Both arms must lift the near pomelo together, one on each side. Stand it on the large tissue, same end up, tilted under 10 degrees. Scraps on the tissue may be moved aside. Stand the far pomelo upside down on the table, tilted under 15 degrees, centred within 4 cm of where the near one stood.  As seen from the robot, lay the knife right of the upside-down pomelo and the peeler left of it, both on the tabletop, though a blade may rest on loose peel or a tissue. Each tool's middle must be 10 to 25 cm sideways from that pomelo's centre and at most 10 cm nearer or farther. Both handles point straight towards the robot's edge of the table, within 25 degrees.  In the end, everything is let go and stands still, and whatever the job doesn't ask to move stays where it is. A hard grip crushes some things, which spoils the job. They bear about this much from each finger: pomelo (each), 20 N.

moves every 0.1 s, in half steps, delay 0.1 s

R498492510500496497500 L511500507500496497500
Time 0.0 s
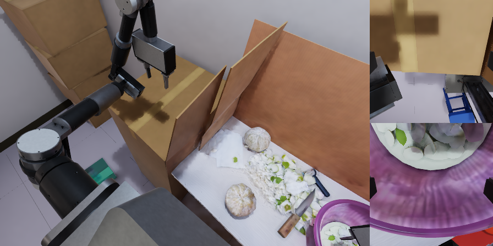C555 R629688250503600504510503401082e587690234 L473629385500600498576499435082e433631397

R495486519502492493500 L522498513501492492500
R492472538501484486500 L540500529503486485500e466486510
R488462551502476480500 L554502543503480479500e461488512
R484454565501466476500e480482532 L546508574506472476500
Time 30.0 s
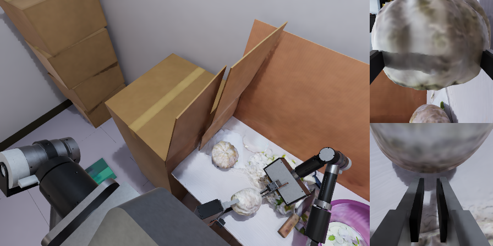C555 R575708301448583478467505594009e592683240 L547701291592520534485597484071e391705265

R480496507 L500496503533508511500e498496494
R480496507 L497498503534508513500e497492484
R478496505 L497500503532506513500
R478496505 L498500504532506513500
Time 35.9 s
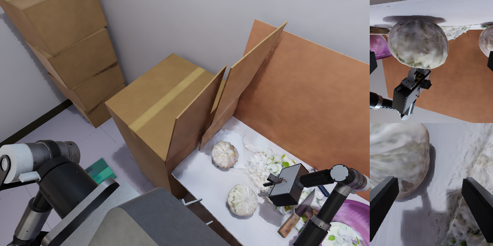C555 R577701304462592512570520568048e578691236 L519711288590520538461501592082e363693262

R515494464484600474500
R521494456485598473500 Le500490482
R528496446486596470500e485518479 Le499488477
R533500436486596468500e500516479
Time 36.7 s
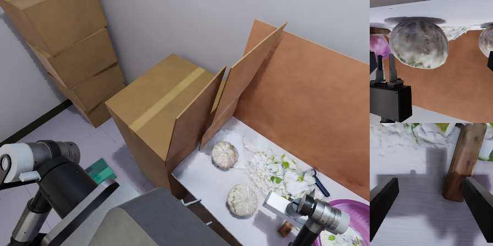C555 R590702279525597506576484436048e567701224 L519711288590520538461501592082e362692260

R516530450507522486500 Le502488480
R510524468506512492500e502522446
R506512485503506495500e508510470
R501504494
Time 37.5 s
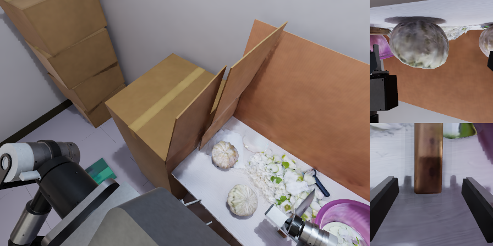C555 R594708269536593505562481424048e566707211 L519711288590520538461501592082e362691258

hold
R504508502 Le501506510
R505518503 Le501506510
R507532502500502500500
R508540504500504500500
R507538502
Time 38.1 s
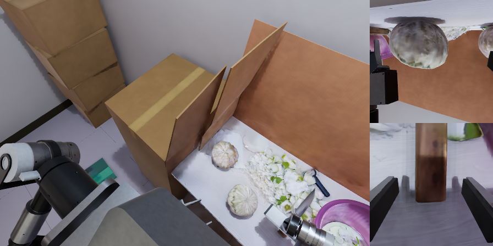C555 R595712271536593506561481423048e565708208 L519711288590520538461501592082e362691259

R506534501
R503526500
R502520499
R500510500500500500472
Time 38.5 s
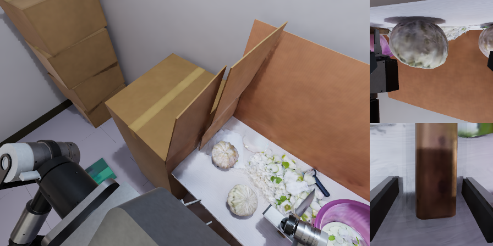C555 R596718271536593505561481423048e563710204 L519711288590520538461501592082e362691259

R500504500500500500472
R500502500500500500489
R500500500500502500488
R500500500500502500489e511500501
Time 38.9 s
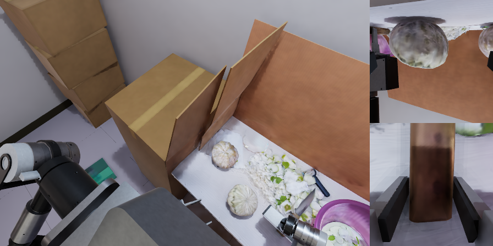C555 R597719271536593505561481423032e563710204 L519711288590520538461501592082e362691259

R499488498e514498507
R497476497
R494472499
R494470502
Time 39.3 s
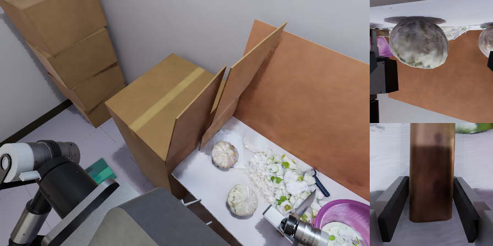C555 R596717270536593504560481422032e565709205 L519711288590520538461501592082e362691259

R497482503
R498494501
hold
hold
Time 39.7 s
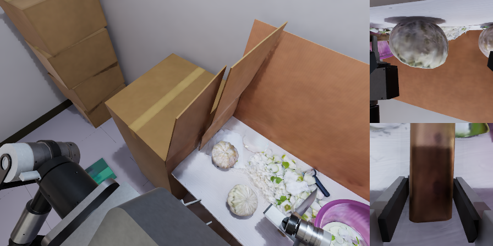C555 R595714271536593505560481422032e565709207 L519711288590520538461501592082e362691259

R492502494497500500490 Le501506510
R483502486496500498490 Le501506510
R469502476493502495490
R459504469491502492490
R466514479493500495490
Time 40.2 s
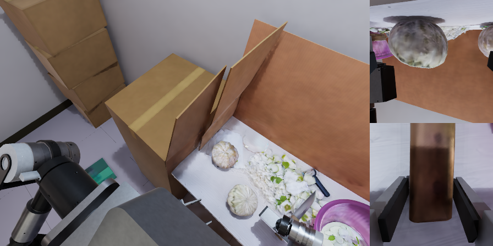C555 R591714267539592501559476423032e564709206 L519710288590520538461501592082e362692260

R478522487496500498490
R491522492
R497520497
R499512498499502498516
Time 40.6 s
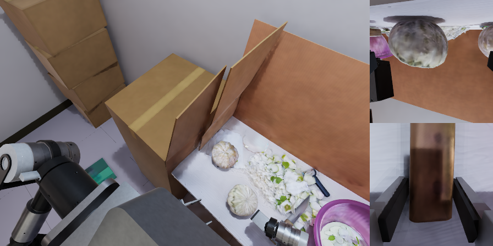C555 R587718264540592498559473424032e561710203 L519710288590520538461501592082e362692260

R499504498499502498516
R500500500500500500506e510500499
hold
hold
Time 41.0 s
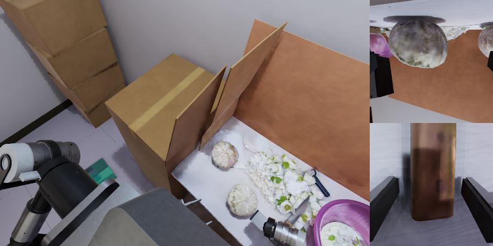C555 R587719264540591498558472423047e561711202 L519710288590520538461501592082e362692260

hold
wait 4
R503488503503506500500 Le501506510
R502476506506510501500 Le501506510
R508462519515530508488
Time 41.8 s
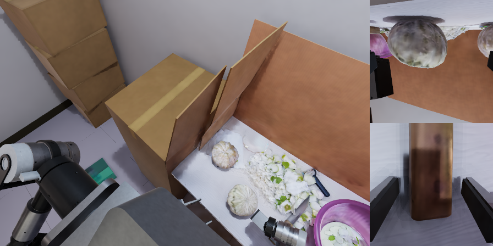C555 R587717264540592497556473422047e561710204 L519710288590520538461501592082e362692261

R512454529524548514489
R519456544536566522500
R524460553546578530500
R529464562549584534500e469470560
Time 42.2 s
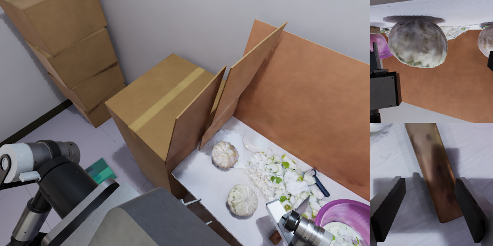C555 R590709271529596504521498402037e556706215 L519710288590520538461501592082e362692261

R534468568552586537500e477470553
R550470578549580534500
R553474586547574534500
R563474588528540524500e534468553
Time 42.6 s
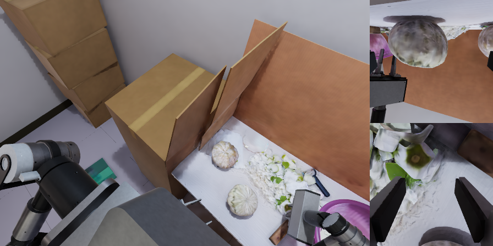C555 R599702287514595528457531415037e551699227 L519710288590520538461501592082e362692261

R570476587512508514500e592472551
R580476571488470495500
R570480556472440485500
R568480544464420475500
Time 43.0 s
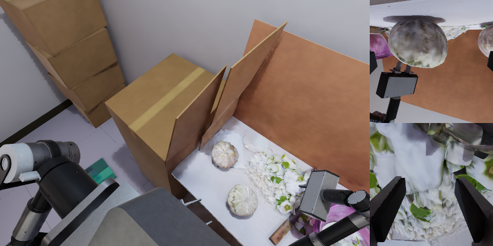C555 R613698304507595529460529413037e566691238 L519710288590520538461501592082e362692261

R565484534458408472500e640442524
R564488527458404472500e622442515
R566492520460402474500
R559498518464398475500
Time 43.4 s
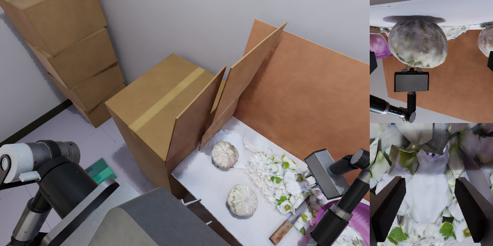C555 R626696311513599506531502405037e591680243 L519710288590520538461501592082e362692261

R558502514465394477500
R560512510469392482500
R562518508474388488500e545494476
R561530501482394500500e539504465
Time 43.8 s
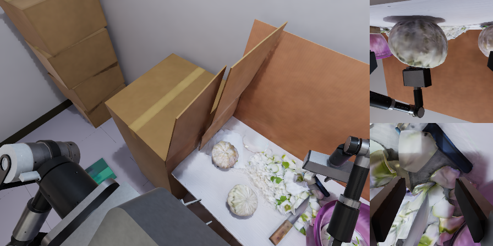C555 R638697315526596500589476462037e605673241 L519710288590520538461501592082e362692261

R557540497487402513500
R550542492494426521500
R542540488499450527500
R526528491501470523500
